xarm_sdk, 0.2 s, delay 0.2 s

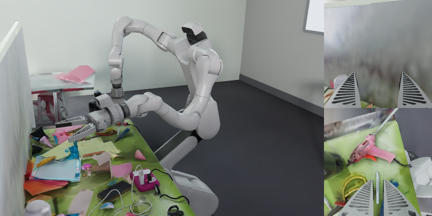R 202 -252 43, -1 -1 -100, -93 37 0, 26. L 610 391 328, 98 19 -11, 20 -98 8, 119. Base. Camera 741 1530 821, -40 -85 -34, -91 42 0
right.set_servo_cartesian([201.6, -252.3, 43.2, 179.7, -0.5, -112.0])
right.set_gripper_position(187)
left.set_servo_cartesian([609.6, 391.2, 328.2, 144.0, -82.3, 47.3])
left.set_gripper_position(840)
base.move(0.0, 0.0, 0.0)

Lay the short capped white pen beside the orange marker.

right.set_servo_cartesian([200.7, -250.7, 30.8, 179.6, -0.6, -111.9])
right.set_gripper_position(198)
left.set_servo_cartesian([609.6, 391.2, 328.2, 144.2, -82.4, 47.1])
base.move(-0.2, -0.2, 0.0)
